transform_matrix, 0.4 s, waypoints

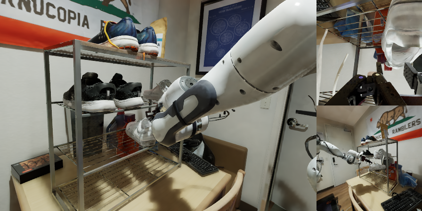R 660 -71 353, 73 -44 -52, 48 88 -7, 37. Camera 191 497 541, 62 -77 -16, -77 -63 6
matrix: -0.486 0.476 0.733 0.660 0.198 0.877 -0.438 -0.071 -0.851 -0.068 -0.520 0.353; gripper: 0.037

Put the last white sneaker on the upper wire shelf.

matrix: -0.560 0.371 0.741 0.710 0.018 0.900 -0.436 -0.098 -0.829 -0.231 -0.510 0.313; gripper: 0.036
